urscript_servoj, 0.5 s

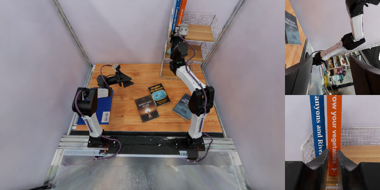R joints 18 116 107 39 23 -13, 594 -192 470, 86 -12 49, -14 -99 0, 12. L joints -4 111 55 81 72 -103, 366 107 247, 21 -97 14, -22 9 97, 61. Camera -114 11 864, 51 2 -86, 2 -100 -1
servoj([0.3100, 2.0296, 1.8748, 0.6889, 0.4004, -0.2275]) # right
rq_move(218) # right
servoj([-0.0697, 1.9290, 0.9523, 1.4074, 1.2640, -1.7915]) # left
rq_move(71) # left

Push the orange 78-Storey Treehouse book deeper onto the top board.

servoj([0.2854, 2.0691, 1.9287, 0.6405, 0.3637, -0.2014]) # right
rq_move(219) # right
